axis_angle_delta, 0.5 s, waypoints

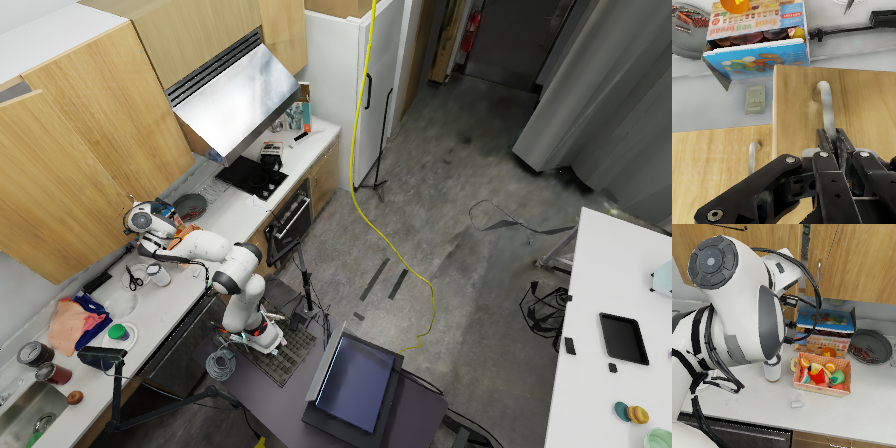R 594 47 586, 70 -2 -72, 6 100 2, 9. Camera -697 215 1871, 35 -47 -81, -80 -60 0

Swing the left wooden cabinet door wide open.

position: -16.6 8.5 0.0; rotation: -0.17 -0.03 -0.99 7.6; gripper: 0.0
